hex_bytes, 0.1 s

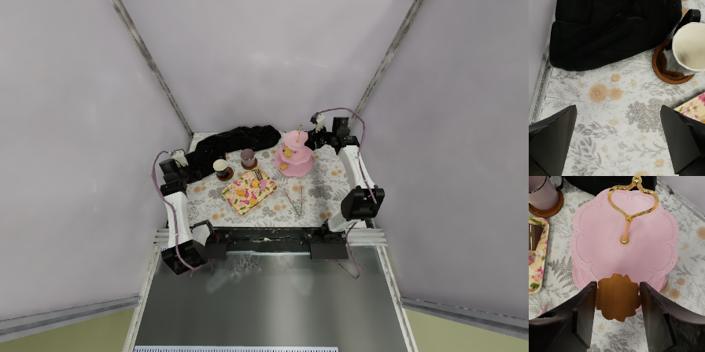R 218 678 592, -58 50 65, 74 -3 68, 43. L -386 741 436, -15 60 79, 98 -3 21, 83. Camera 961, -1 87 49, 100 2 0

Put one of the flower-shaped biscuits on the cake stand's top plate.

81184383B7D980581694E7FF805801800800800083
